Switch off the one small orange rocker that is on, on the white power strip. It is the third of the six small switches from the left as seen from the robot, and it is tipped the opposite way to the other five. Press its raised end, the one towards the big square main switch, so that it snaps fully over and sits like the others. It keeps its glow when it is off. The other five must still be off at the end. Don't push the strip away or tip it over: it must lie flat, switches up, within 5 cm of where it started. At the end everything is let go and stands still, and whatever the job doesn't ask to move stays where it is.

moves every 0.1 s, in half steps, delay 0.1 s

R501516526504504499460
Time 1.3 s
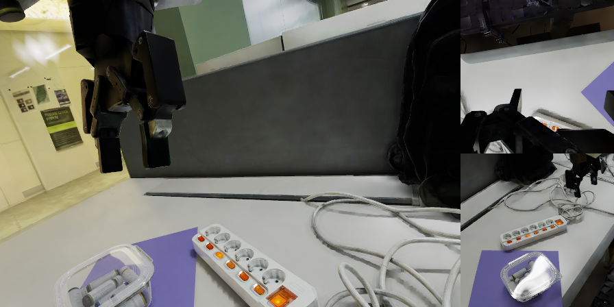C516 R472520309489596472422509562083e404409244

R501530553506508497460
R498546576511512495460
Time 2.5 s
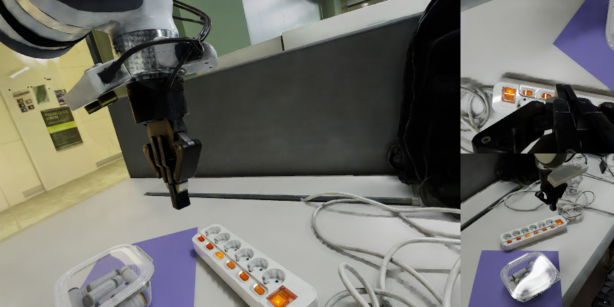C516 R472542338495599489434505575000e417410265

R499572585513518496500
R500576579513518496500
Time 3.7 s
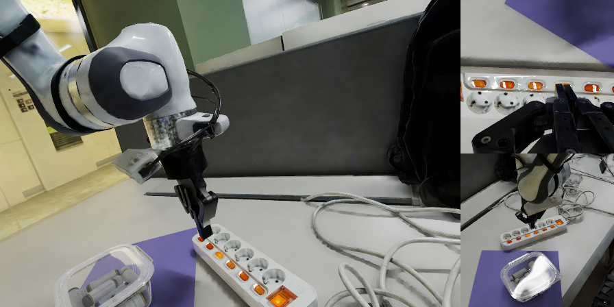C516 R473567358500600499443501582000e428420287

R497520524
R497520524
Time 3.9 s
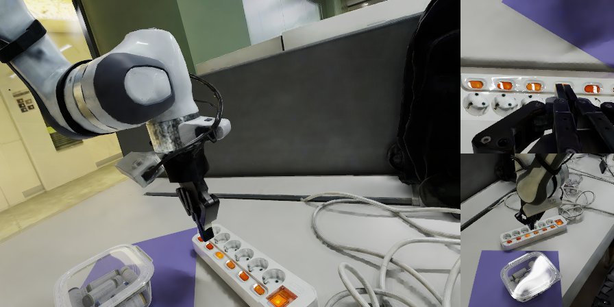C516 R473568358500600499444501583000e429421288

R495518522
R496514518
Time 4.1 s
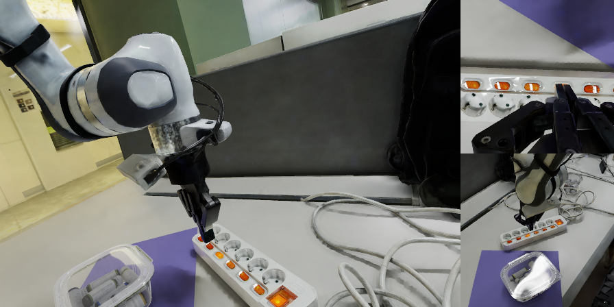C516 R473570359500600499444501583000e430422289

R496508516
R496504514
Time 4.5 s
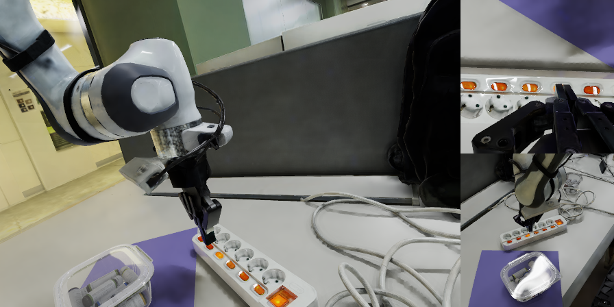C516 R473571360500600499444501583000e430423290

R495500511
R495500509
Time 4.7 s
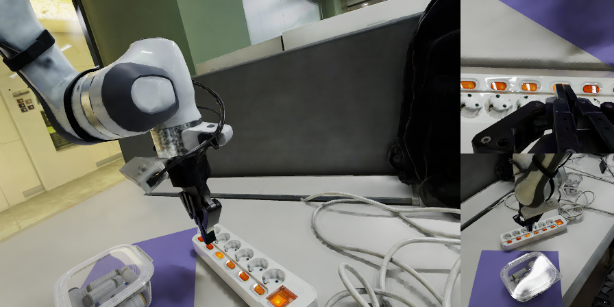C516 R473571360500600499444501583000e430423290

R497502508
hold
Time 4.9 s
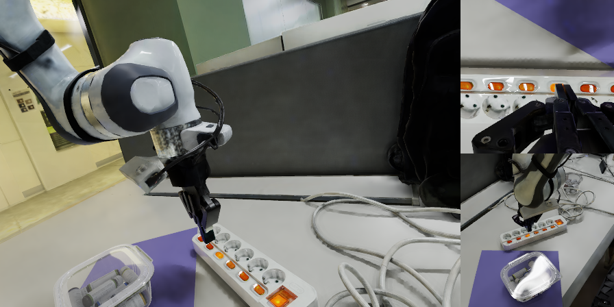C516 R473571361500600499445500583000e430423291

hold
hold
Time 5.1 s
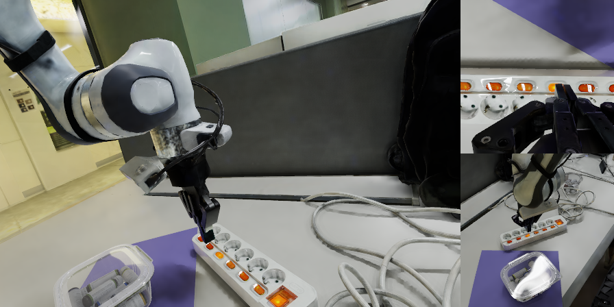C516 R472571361499600500445500584000e430423291

hold
hold
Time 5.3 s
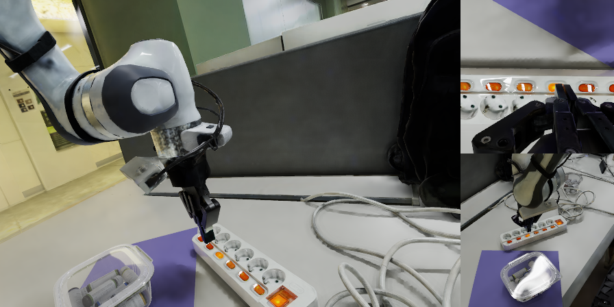C516 R473571362499600500445500584000e430424291

hold
R505508495
R509520493
R513530490
R518536486
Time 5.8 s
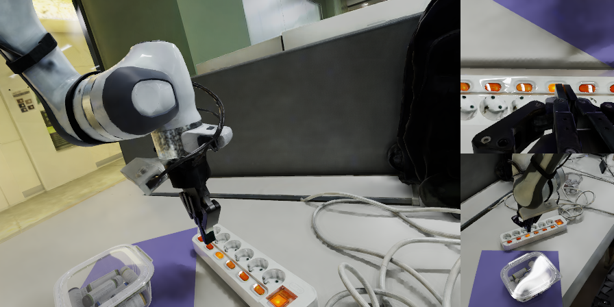C516 R473572361499600500445500584000e431424292

R516534488
R515528490
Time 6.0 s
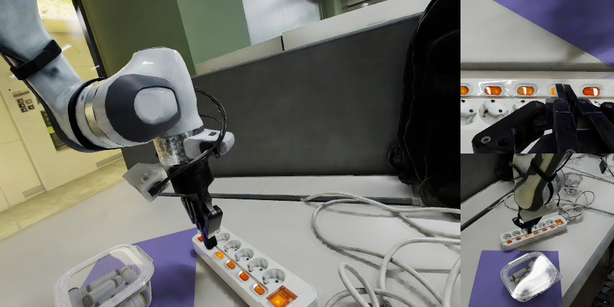C516 R473575361499600500446500584000e432425293

R513522496
R510518497
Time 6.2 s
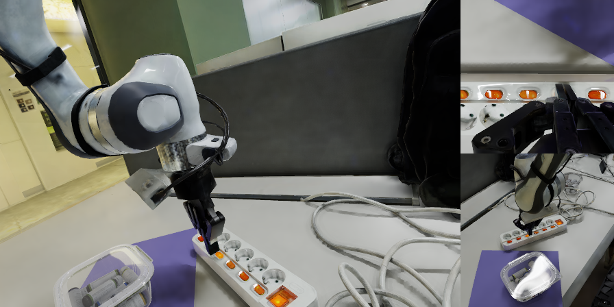C516 R473577360499600500446500584000e433426294

R510516497
R509514495
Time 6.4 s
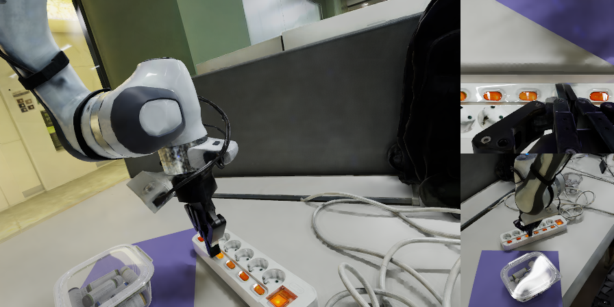C516 R474579360499600500446500584000e433427295

R509512495
R509512495
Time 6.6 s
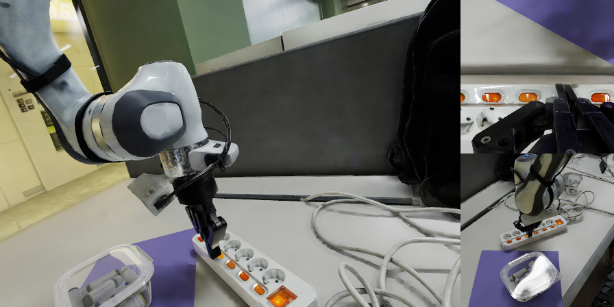C516 R474580360499600500446500584000e433428295

R509510495
R508510497
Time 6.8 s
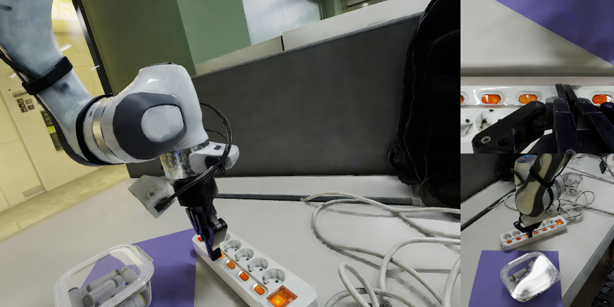C516 R474580360499600500446500584000e434428296

R508510497
R508512497
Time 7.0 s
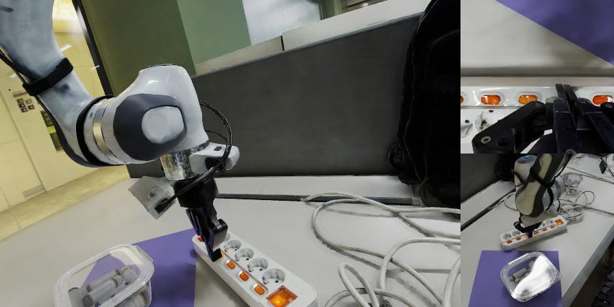C516 R474581360499600500446500584000e434428296

R509510495
R509510495
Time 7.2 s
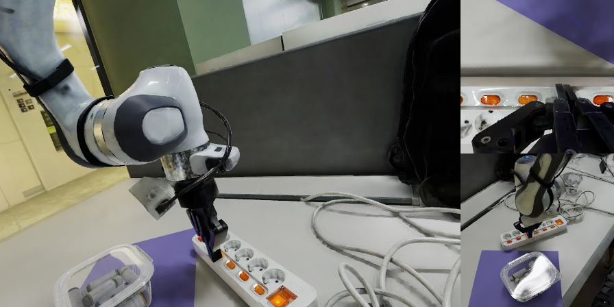C516 R474581360499600500446500584000e434428296

R509510495
R509510495
R507510495
R507510495
R507508495
R504508497
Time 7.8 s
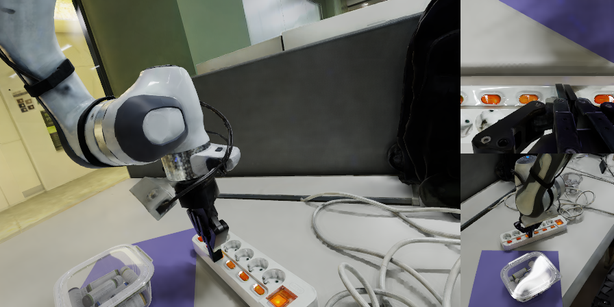C516 R474581360500600500446500584000e434429296

R504508497
R504508497
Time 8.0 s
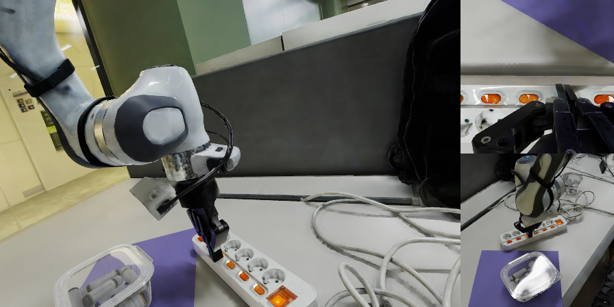C516 R474581360500600500446500584000e434429296

R504508497
R504508497
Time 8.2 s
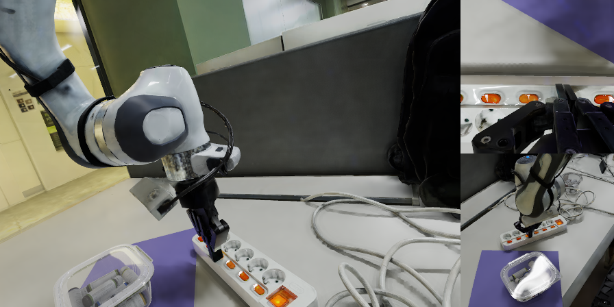C516 R474581360500600500445500584000e434429296

R504508497
R504508497
R504508497
R504508497
R504482497
R504458497
R506424499
R506392499
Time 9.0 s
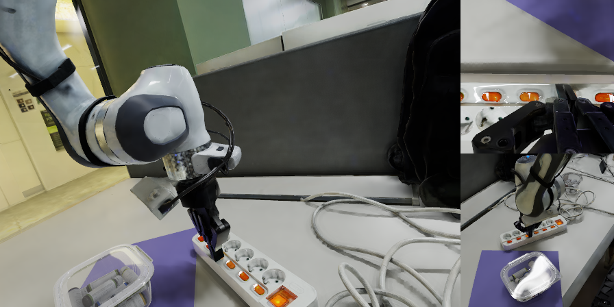C516 R475580361500600500446500584000e434428296

R500380496
R495380489
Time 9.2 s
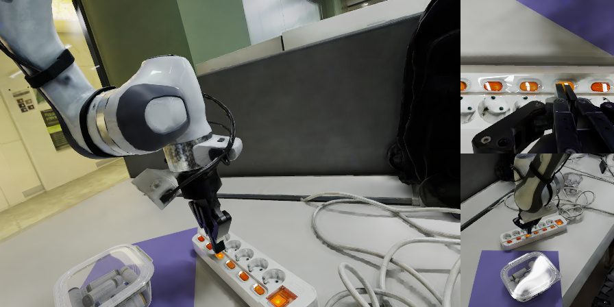C516 R476576362500600501446499584000e433426294

R492408485
R488438480
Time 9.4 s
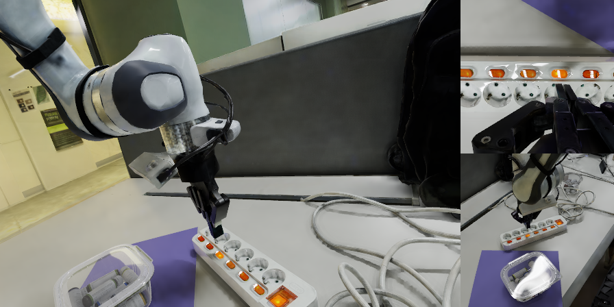C516 R477569363500600501446499584000e431424291

R487464478
R487476476
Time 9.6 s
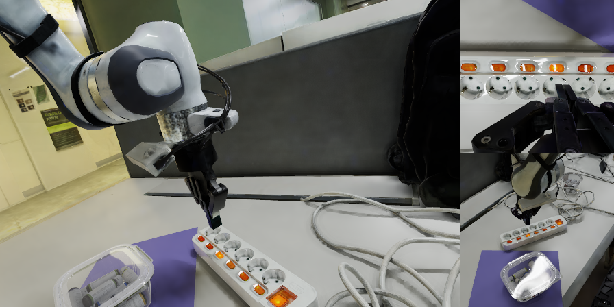C516 R477565363500600501446499584000e430422289

R487478476
R489478478
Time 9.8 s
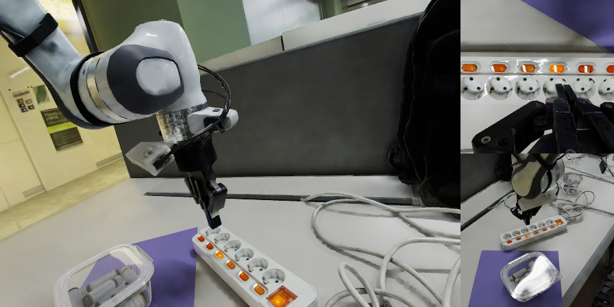C516 R477565363500600501446499584000e430422289

R490476481
R492478487
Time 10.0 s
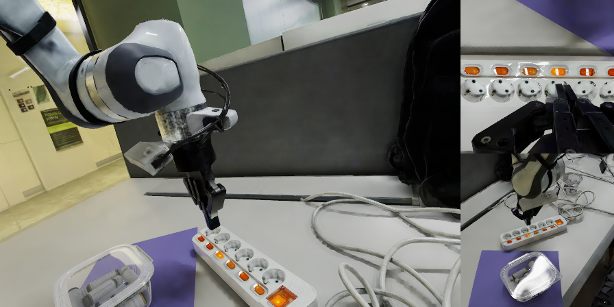C516 R476565362499600500445500584000e429421288

R495486491
R497494496
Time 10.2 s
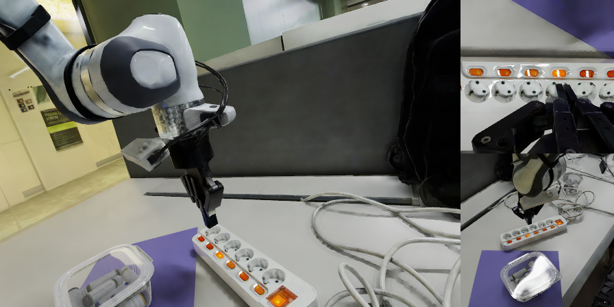C516 R476563361499600500445500584000e429420286

hold
R502506502
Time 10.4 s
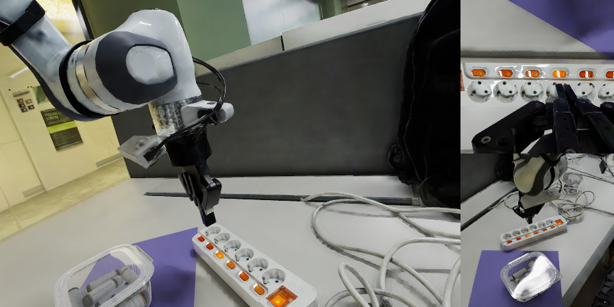C516 R475562360499600500445500584000e428420285

R501506504
R503504504
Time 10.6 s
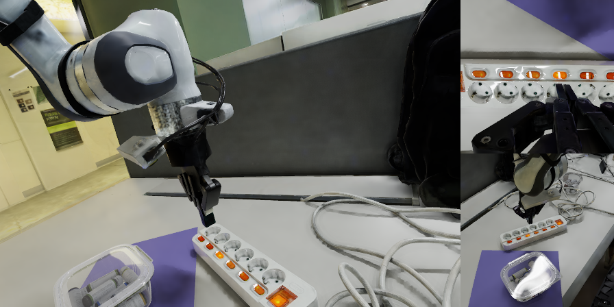C516 R475562360499600500445500584000e428419285

R503504504
R503504504
R503504504
R503504504
R503504504
R503486504502500498540
R503468504502500498540
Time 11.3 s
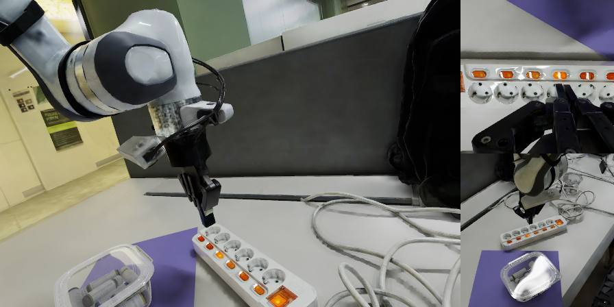C516 R475562360499600500445500584002e428419285

R503448504502500498540
R502432502500500500540
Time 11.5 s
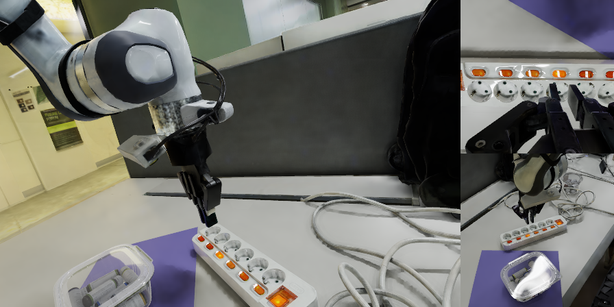C516 R475561361499600500445500584018e428419285

R498424498500500500540
R497424496500500500540
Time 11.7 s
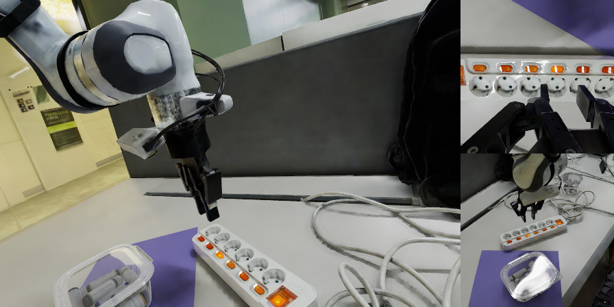C516 R476557361500600500445499584037e427418283

R497438492500500500540
R495450491500500500533
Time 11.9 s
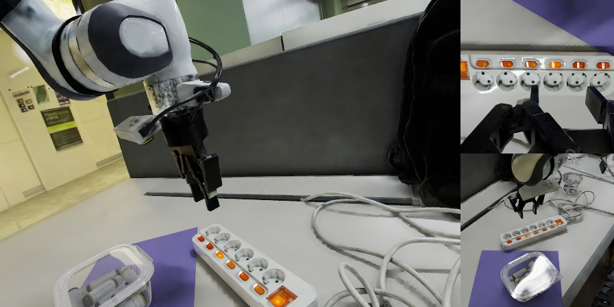C516 R476553362500600501445499584055e425417281

R497468492498500500524
R495480491498500500515
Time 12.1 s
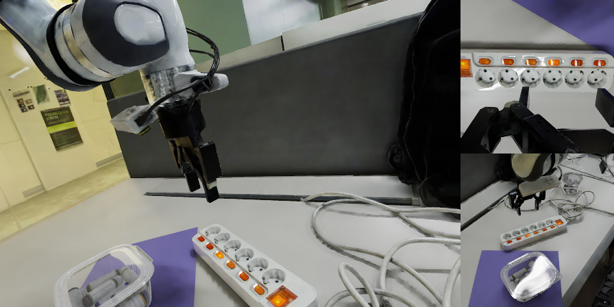C516 R476550362500600501445499584074e424416279

R497488492498500500505
R497490492
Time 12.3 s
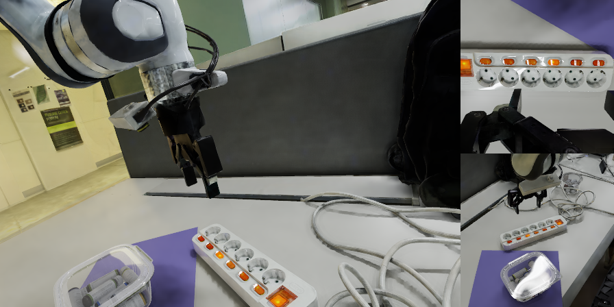C516 R476549361500600501445499584084e424416279

R497490494
R497490494
R499490494
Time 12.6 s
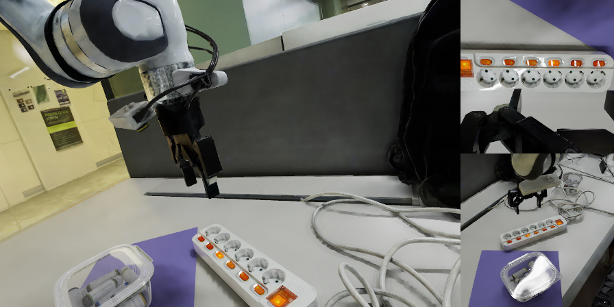C516 R476549361499600501445499584084e424415278

R499490496
R499494496
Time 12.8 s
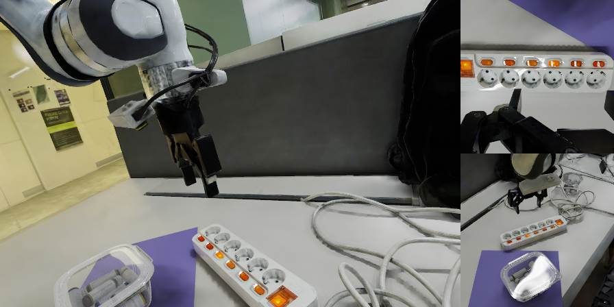C516 R476548361499600500445499584084e423415278

R500498496
R500502496
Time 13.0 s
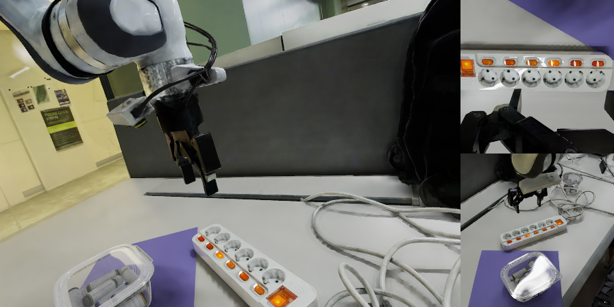C516 R476547361499600500445499584084e423415278

R500504496
R498504498
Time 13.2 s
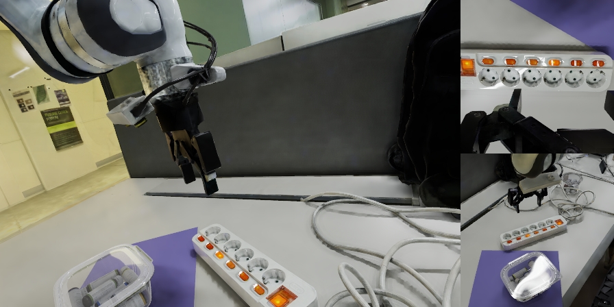C516 R476547361500600500445500583084e423415278

hold
hold
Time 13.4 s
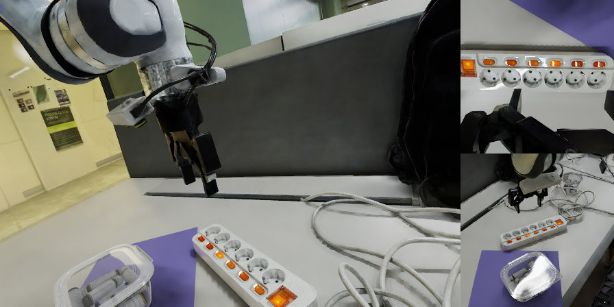C516 R476547360500600500445500583084e423415278

hold
hold
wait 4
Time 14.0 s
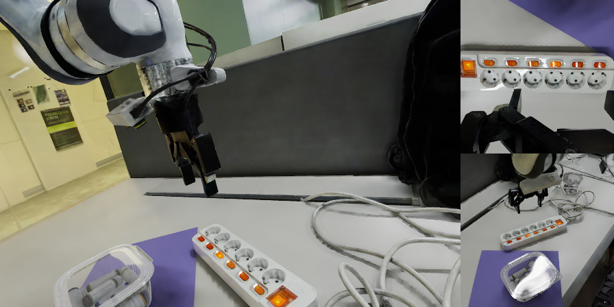C516 R475548360500600500445500584084e423415278

hold
hold
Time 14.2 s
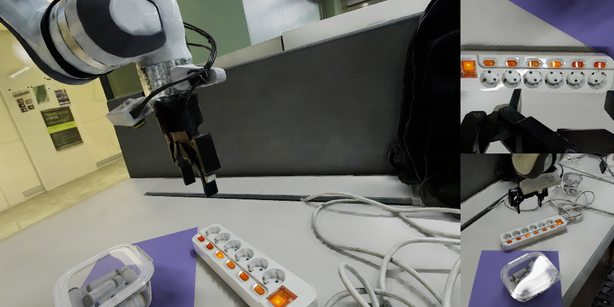C516 R475548360500600500445500584084e423415278

hold
hold
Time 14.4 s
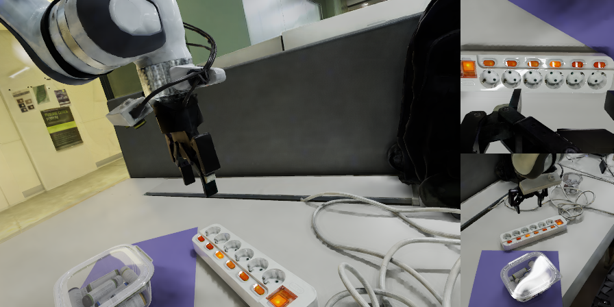C516 R475548360500600500445500584084e423415278

hold
hold
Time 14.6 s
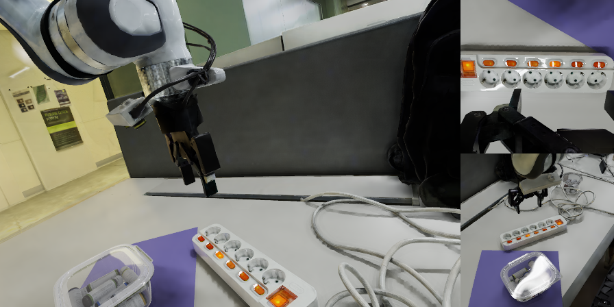C516 R475548360500600500445500584084e423415278

hold
hold
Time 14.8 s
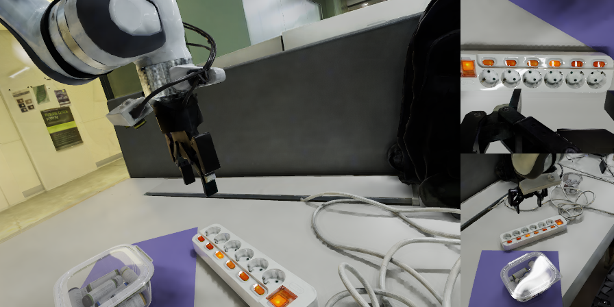C516 R475547361500600500445500584084e423415278

done
